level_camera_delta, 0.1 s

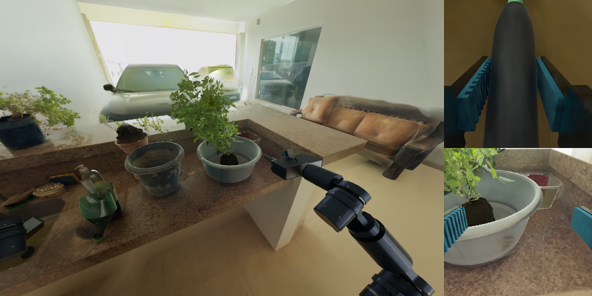R 238 352 527, -29 26 92, 95 -1 30, 80. L -877 667 298, -64 76 13, 20 0 98, 31. Base. Camera 589, 0 51 86, 100 0 0

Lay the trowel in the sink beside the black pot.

R500500500 L501502500500500500469 B500500500
